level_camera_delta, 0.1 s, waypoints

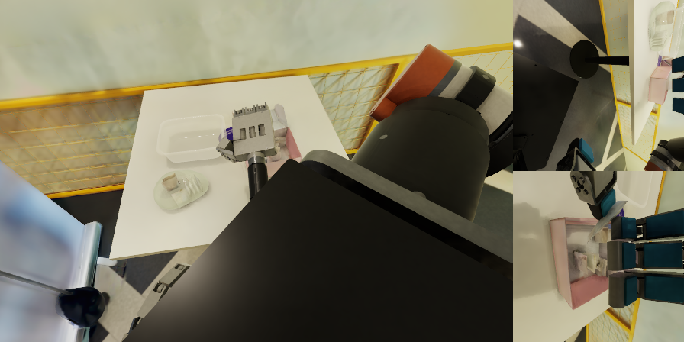R -34 548 519, 14 94 32, -46 35 -82, 0, tips -98 -73 130, -82 -84 114, -50 -87 92, -26 -103 87. L -119 617 26, 34 88 33, -26 -25 93, 143, tips -105 37 147, -156 203 128, -126 220 127, -95 236 126. Base. Head -52 53. Camera 690, -1 80 60, 100 1 0

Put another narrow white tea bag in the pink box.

R525501512497512515500t500499499i500500500m500500500r500500501 L501500499501500500500t499499500i500501500m500500500r500500500 B500500500 E501499
